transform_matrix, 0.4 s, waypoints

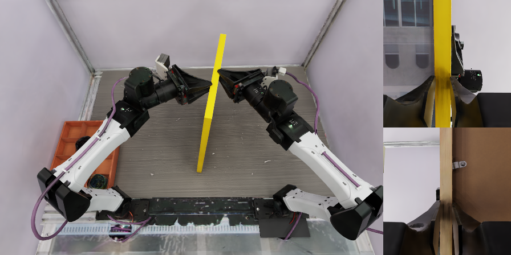R 310 -67 428, 85 52 3, 1 5 -100, 15. L 269 -16 428, 48 -88 -4, 0 -5 100, 20. Camera -172 15 954, 50 2 -87, -1 -100 -2
right matrix: 0.525 0.007 0.851 0.310 -0.850 0.055 0.524 -0.067 -0.043 -0.998 0.034 0.428; gripper: 0.015
left matrix: 0.878 -0.003 0.479 0.269 0.478 -0.048 -0.877 -0.016 0.025 0.999 -0.041 0.428; gripper: 0.020

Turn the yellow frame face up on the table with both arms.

right matrix: 0.536 0.037 0.843 0.309 -0.834 0.177 0.522 -0.105 -0.130 -0.984 0.126 0.423; gripper: 0.045
left matrix: 0.872 -0.014 0.490 0.269 0.480 -0.175 -0.860 -0.056 0.098 0.984 -0.146 0.418; gripper: 0.000
